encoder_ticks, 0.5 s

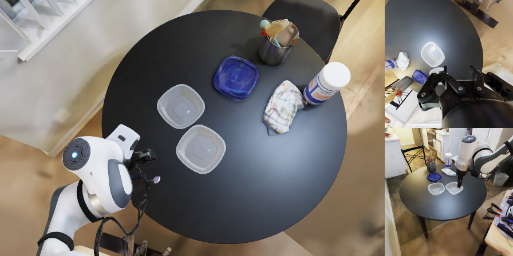R joints 3 -3 21 -138 -20 139 9, 478 166 278, 17 -18 -97, -49 84 -25, 71. Camera 390 -33 1206, 25 8 -96, 30 -95 0
2076,2011,2286,475,1825,3634,2145,71

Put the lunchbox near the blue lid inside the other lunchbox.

2062,2174,2274,582,1705,3684,2120,70
